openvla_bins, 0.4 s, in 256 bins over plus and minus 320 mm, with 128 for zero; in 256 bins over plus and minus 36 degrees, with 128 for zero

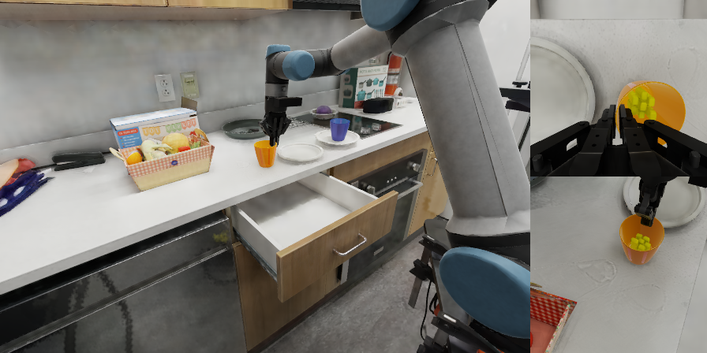R 32 -123 912, -3 92 40, -83 20 -52, 4. Camera 583, -5 -89 -45

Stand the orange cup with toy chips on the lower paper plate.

129 123 124 128 128 128 1
